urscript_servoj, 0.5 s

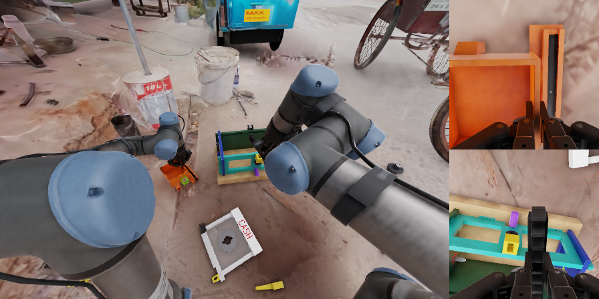R joints -52 -81 -105 -69 89 -165, 473 -107 311, 21 14 -97, -38 92 5, 12. L joints -80 -111 -105 -56 93 -36, 570 276 65, -4 4 -100, 70 -71 -6, 7. Camera 94 4 750, 66 6 -75, 6 -100 -3
servoj([-0.9024, -1.4217, -1.8263, -1.2047, 1.5539, -2.8793]) # right
rq_move(219) # right
servoj([-1.4044, -1.9313, -1.8351, -0.9828, 1.6226, -0.6361]) # left
rq_move(236) # left

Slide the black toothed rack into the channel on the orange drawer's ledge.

servoj([-0.8194, -1.4273, -1.9828, -0.9370, 1.6495, -3.4161]) # right
rq_move(255) # right
rq_move(255) # left
